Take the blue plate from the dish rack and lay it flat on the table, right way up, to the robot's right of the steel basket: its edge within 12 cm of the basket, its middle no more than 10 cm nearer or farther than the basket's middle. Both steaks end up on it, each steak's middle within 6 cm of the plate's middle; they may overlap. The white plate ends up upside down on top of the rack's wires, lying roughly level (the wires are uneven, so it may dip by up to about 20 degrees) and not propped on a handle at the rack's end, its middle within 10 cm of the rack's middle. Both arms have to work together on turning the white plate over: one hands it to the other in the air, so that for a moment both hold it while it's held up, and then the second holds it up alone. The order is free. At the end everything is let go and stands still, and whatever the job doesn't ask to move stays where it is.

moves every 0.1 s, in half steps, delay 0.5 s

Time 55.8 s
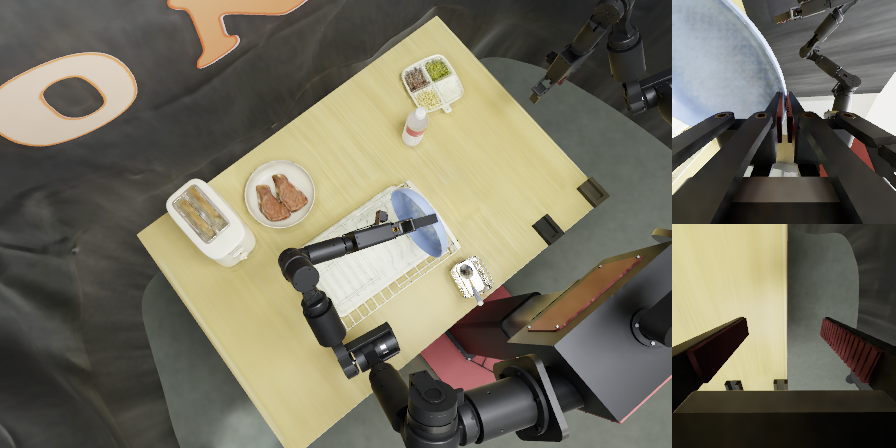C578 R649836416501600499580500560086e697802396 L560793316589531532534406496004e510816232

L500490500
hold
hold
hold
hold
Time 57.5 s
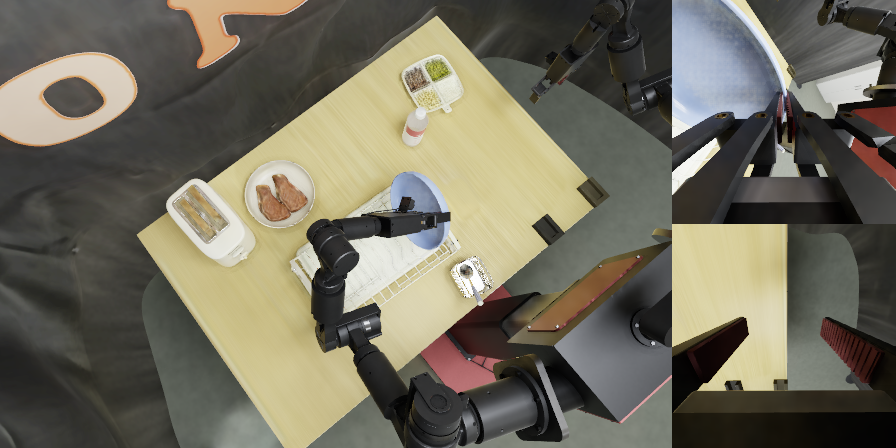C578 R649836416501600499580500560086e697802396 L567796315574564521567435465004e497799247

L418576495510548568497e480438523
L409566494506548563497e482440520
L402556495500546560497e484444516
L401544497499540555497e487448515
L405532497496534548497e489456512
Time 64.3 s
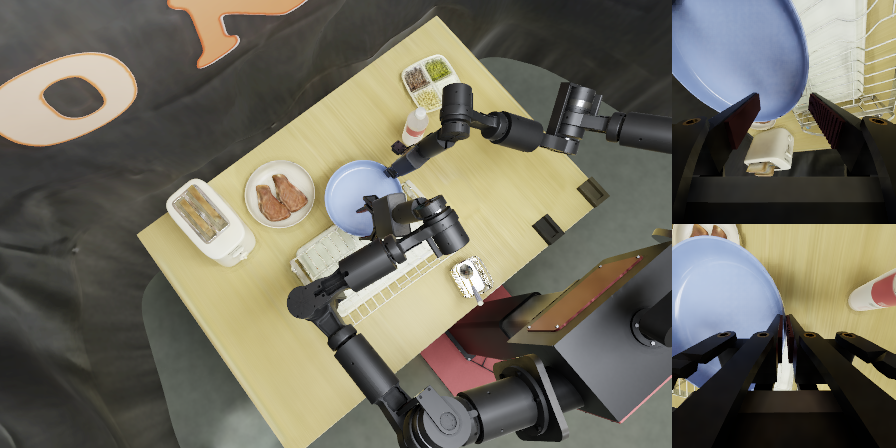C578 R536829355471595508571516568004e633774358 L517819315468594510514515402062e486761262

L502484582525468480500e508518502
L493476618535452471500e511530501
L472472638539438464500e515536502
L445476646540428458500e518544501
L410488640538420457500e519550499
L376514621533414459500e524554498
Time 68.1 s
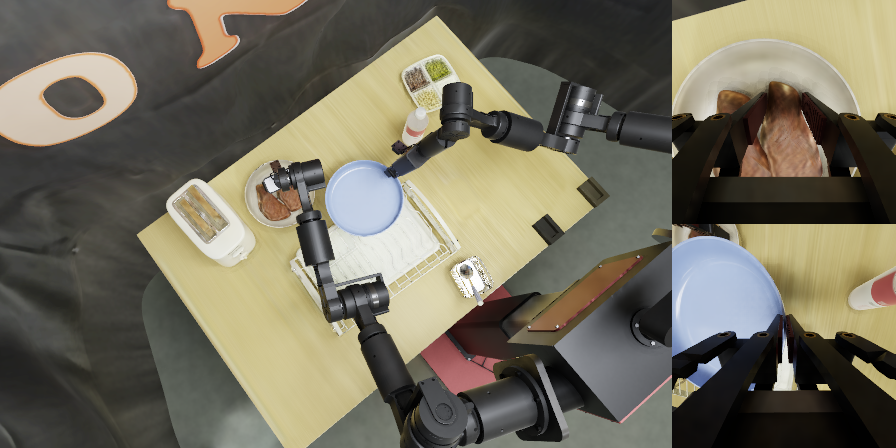C578 R536829355472596508572516568004e633774358 L457868362486594530591501541044e503789262

L498402503501478503490
L498402503501474503490
L499402502500474500490
L500400504500474500490
L498400503502472501490
L498400503501474503490
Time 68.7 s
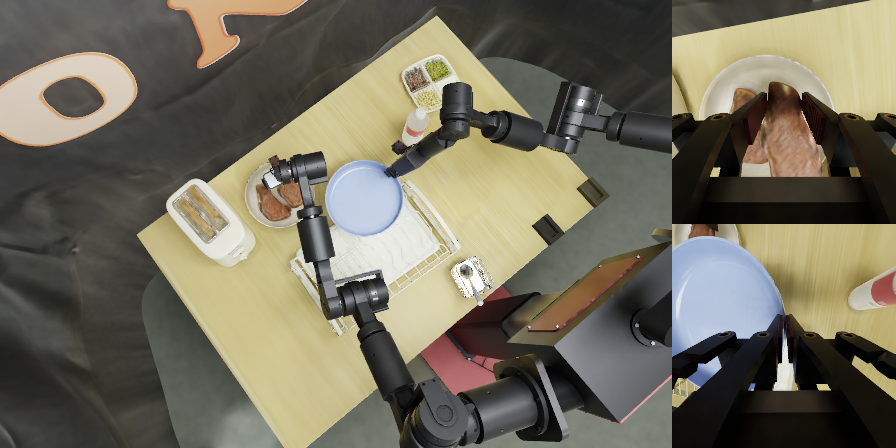C578 R536829355472596508572516568004e633774358 L458852362483595528586500551044e502785265

L499422502499480502490
L501440503500484500490
L499468502500492500490
L499488502
hold
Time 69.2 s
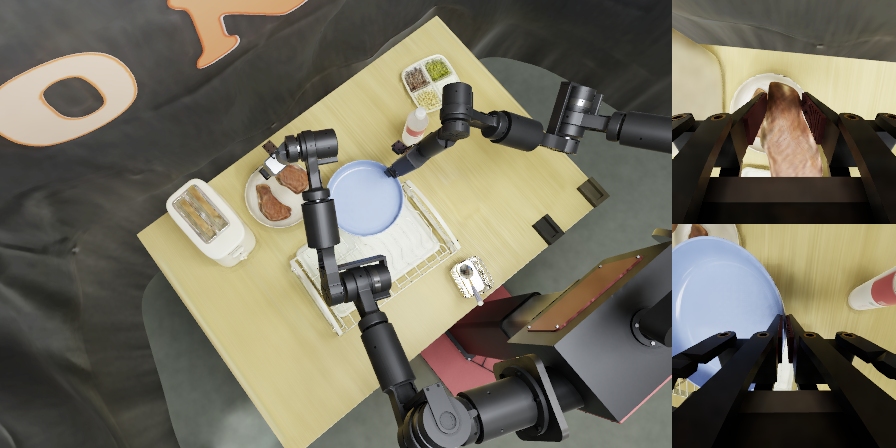C578 R536829355472596508572516568004e633774358 L457830362477594523571500570044e503776271

hold
hold
L503498499e499504497
L511494497503496499490e499506497
L522488494504490498490e498510495
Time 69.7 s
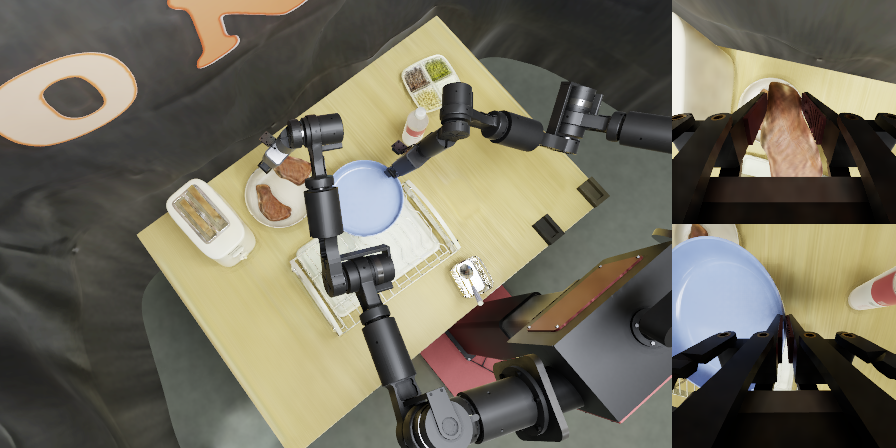C578 R536829355472596508572516568004e633774358 L457820363474594521565501576044e504768275

L536484493504486498490e498510495
L550480489505484496490e499512493
L561480482505484496490e500516491
L571484476504482498490e500518491
L582488468501482498490e500518491
L587494460499486497490e501518489
L588498454498488499490e500520488
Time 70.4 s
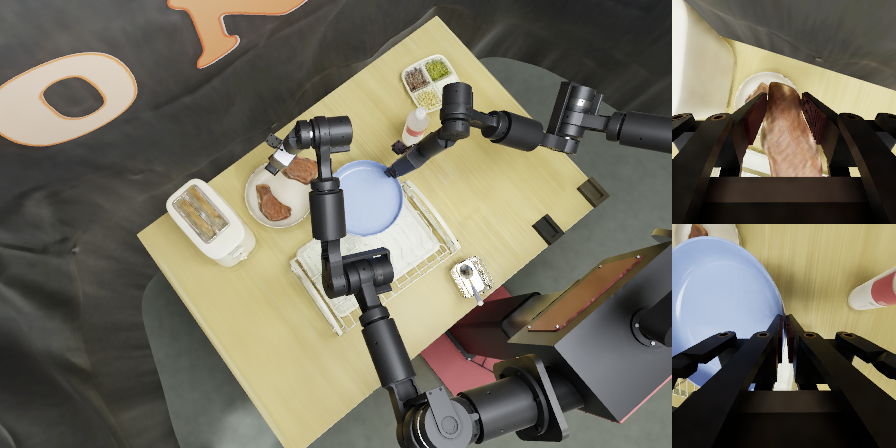C578 R536829355472596508572516568004e633774358 L463817361474594521557498582044e504770274

L589506445497488501490e500520488
L585510440495488502490e501520489
L578514436494490503490e503518490
L568514437495494504490e501518489
L554516441495496504490e501518489
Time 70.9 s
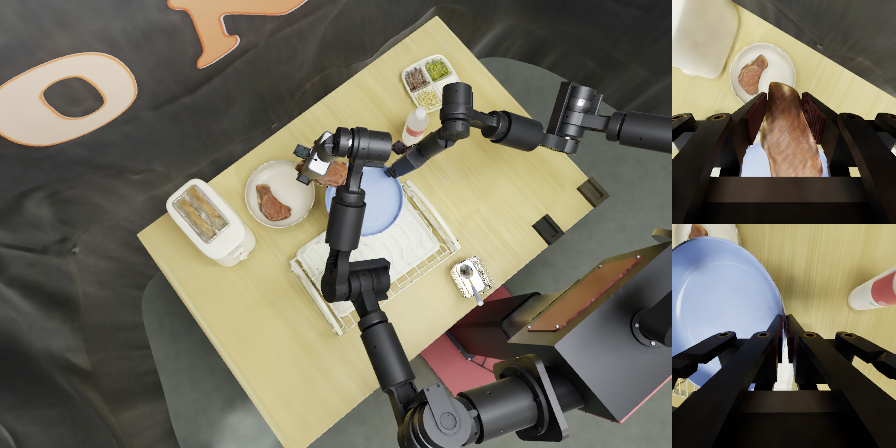C578 R536829355472596508572516568004e633774358 L484813351473595518540494591044e504775271

L543514448495496504490e502514492
L532510460495498504490e502508497
L518506476e501504498
L506504490e501502498
hold
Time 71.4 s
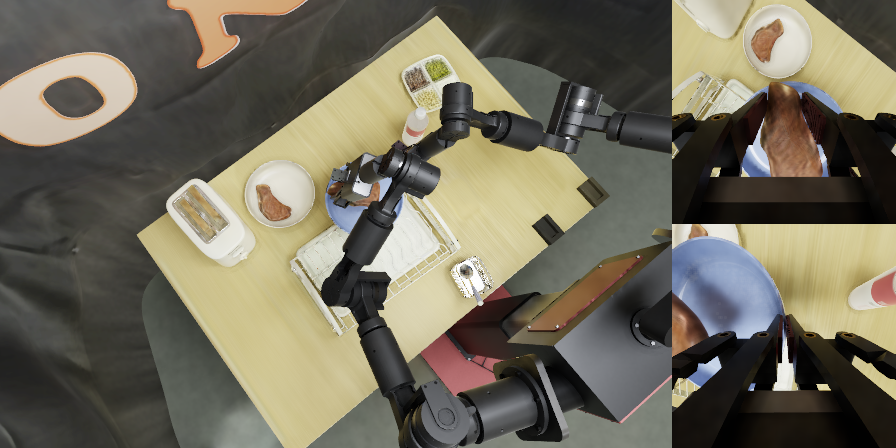C578 R536829355472596508572516568004e633774358 L503816336470595512531498595044e504779269

hold
hold
hold
L501510498
L502524497
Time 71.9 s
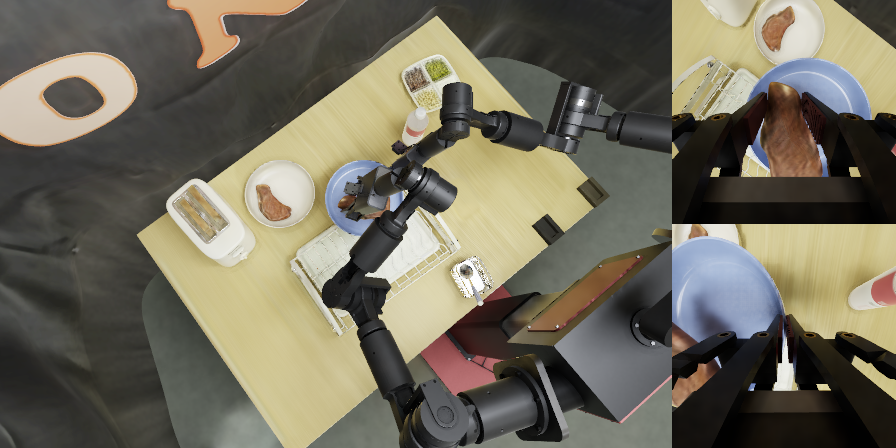C578 R536829355472596508572516568004e633774358 L507818330468594510530500595044e504781267

L503530495
L502530492
L501522494
L501522498
L500526500
L500530500
L501530498
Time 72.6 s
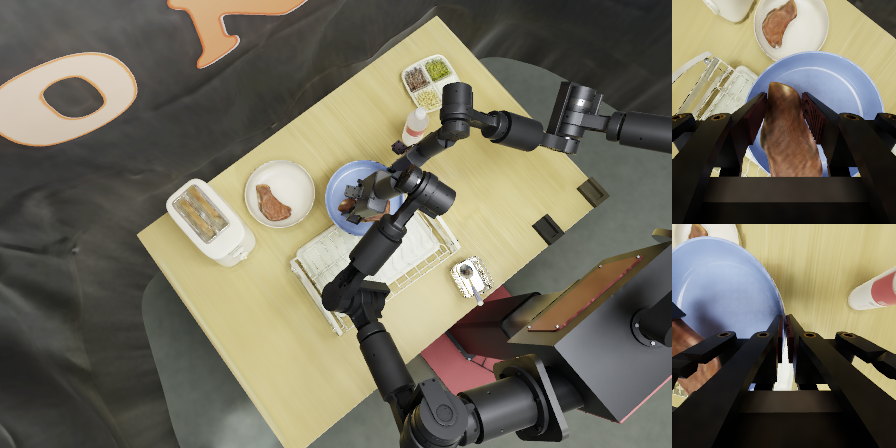C578 R536829355472596508572516568004e633774358 L507822329468594509530501595044e504784266

L501522498
L498512499500498500514
L500504500500498500513
L500500500500500500512
L500500500500500500506
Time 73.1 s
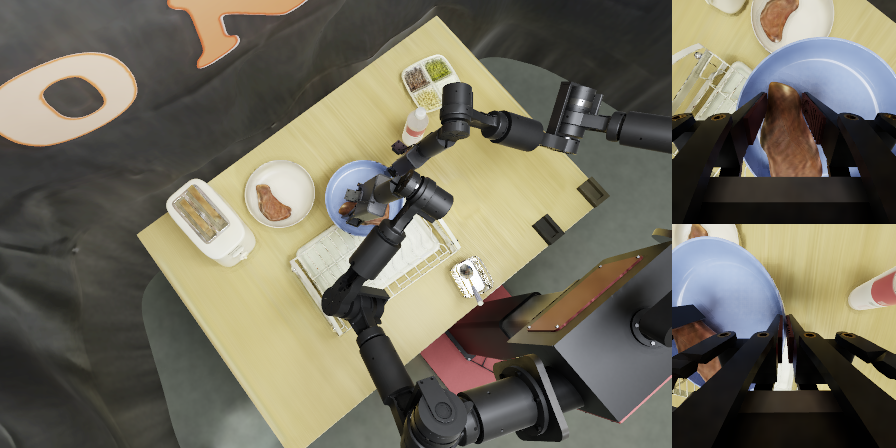C578 R536829355472596508572516568004e633774358 L507829329468594509530501595044e504787263

hold
hold
hold
L500482500
L500464500
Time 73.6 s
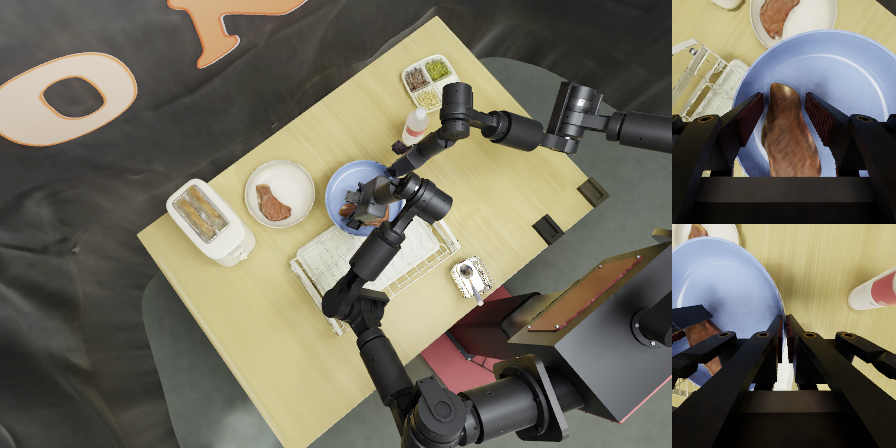C578 R536829355472596508572516568004e633774358 L508831328468594509529501596053e504788262

L491438504500504500500
L483422506500508500500
L466420511500514500510
L454424513499520502511
L446426511499518502515
L446426511499518502510
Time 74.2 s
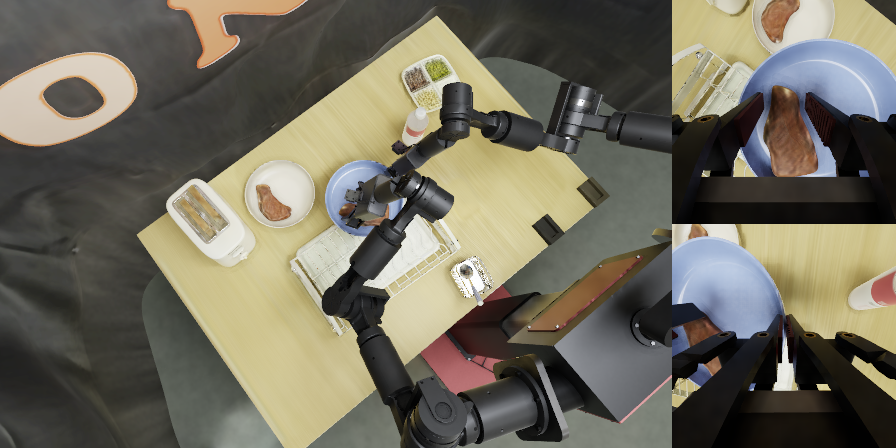C578 R536829355472596508572516568004e633774358 L507826329468594509530501595053e503786264

L456440509500514500509
L467454509500510500506
L484476505500506500505
L495492502
hold
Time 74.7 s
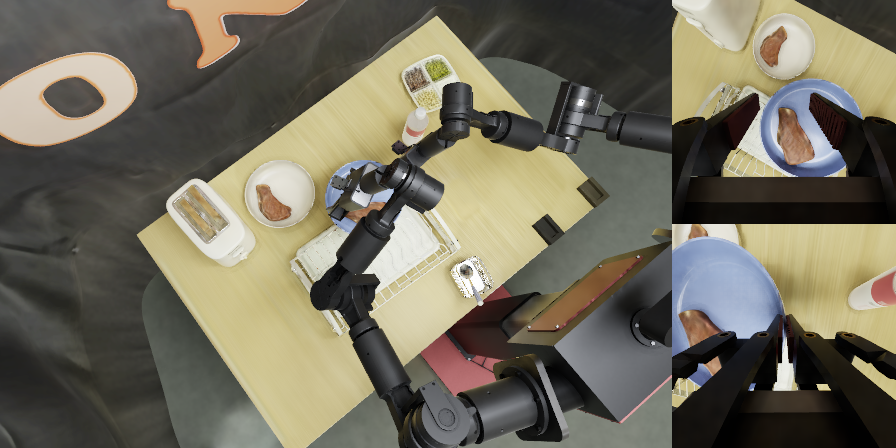C578 R536829355472596508572516568004e633774358 L497805331469594513546503589067e497773267

hold
hold
L497508505e499504497
L487530518500504496500e498518492
L471560534502508492500e495534481
